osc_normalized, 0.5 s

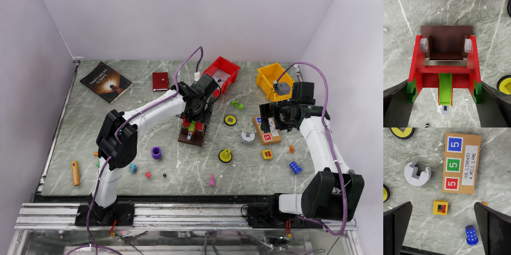R 308 -308 152, 56 15 -81, 27 -96 0, 91. L 349 -9 120, 48 -11 -87, -25 -97 -1, 78. Camera -200 28 953, 52 -3 -85, 0 -100 3

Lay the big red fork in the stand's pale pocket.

[-0.004, -0.004, -0.002, 0.001, 0.004, 0.002, -1.00, 0.007, -0.004, -0.049, 0.000, 0.000, 0.000, 0.19]
